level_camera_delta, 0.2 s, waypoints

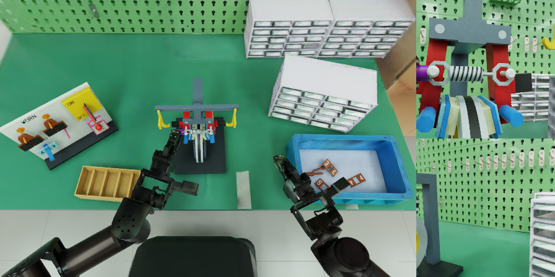R 213 753 286, -42 13 90, 5 99 -12, 0. L -103 763 372, 33 0 94, 1 100 0, 16. Camera 990, 0 90 43, 100 0 0

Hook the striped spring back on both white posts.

R500500500 L499499502500500500484
